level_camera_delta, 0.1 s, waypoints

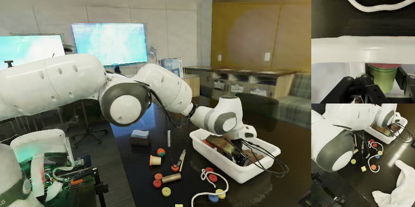R 336 522 595, 14 99 -1, -40 7 91, 43. Camera 555, -2 30 95, 100 7 0

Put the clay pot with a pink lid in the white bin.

R499499499500501500460
